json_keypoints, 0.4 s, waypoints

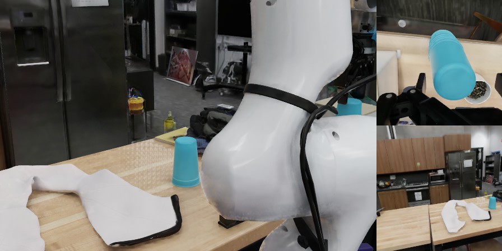R 567 218 219, -2 0 -100, -100 0 2, 88. Camera -419 -231 488, 66 68 -31, 72 -69 0
{"arm": {"points": [569.5, 218.2, 338.9, 620.9, 218.1, 217.7, 512.7, 218.3, 220.1]}}

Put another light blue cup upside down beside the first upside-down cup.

{"arm": {"points": [571.5, 221.0, 317.3, 606.3, 221.0, 197.5, 538.0, 220.8, 197.1]}}
